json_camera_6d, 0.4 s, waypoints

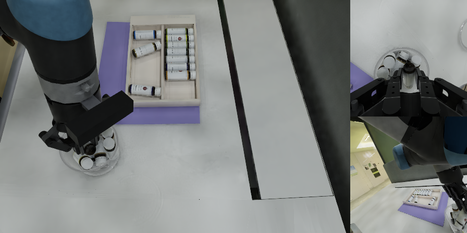R -166 47 490, -14 60 79, -68 52 -52, 22. Camera 566, 0 -45 -89
{"arm": {"position": [-0.166, 0.047, 0.490], "rotation": [0.722, 0.609, -0.329, -0.678, 0.525, -0.515], "gripper": 0.022}}

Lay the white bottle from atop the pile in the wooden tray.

{"arm": {"position": [-0.126, -0.043, 0.468], "rotation": [0.588, 0.783, -0.203, -0.784, 0.491, -0.380], "gripper": 0.000}}
